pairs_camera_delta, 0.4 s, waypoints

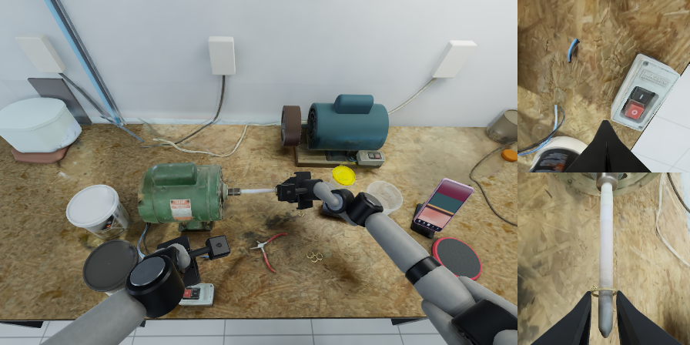R 64 54 744, -72 7 69, -6 -100 4, 20. L -168 231 584, 0 52 86, 36 80 -48, 0. Camera 721, 2 -60 -80

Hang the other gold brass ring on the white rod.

R: position x=-11 y=+0 z=-1 rotation rx=+0.9 ry=+0.2 rz=-0.7 grip=-8 | L: position x=+0 y=+1 z=+0 rotation rx=+0.3 ry=-0.1 rz=+0.0
